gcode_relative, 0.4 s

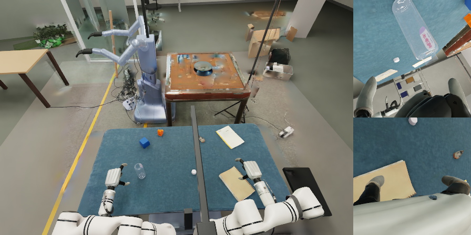R 330 -354 202, 39 44 -81, 90 3 44, 95, tips 3 73 142, -2 158 137, -16 84 83, -30 82 72, -46 85 63. L 354 354 199, 41 -71 -57, 89 18 42, 98, tips 26 66 143, 31 153 143, 36 81 84, 45 81 68, 59 83 57. Camera -127 42 1236, 67 -3 -74, -7 -100 -3

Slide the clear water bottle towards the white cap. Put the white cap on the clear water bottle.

T1 G91 G1 X17.6 Y38.4 Z-22.9 A-5.1 B3.2 C3.8 S86.1
T1 M100 (thumb) 0.1 3.3 -1.4
T1 M100 (index) -0.4 -3.3 0.8
T2 G91 G1 X9.6 Y8.1 Z-16.1 A-6.0 B3.3 C-1.0 S98.0
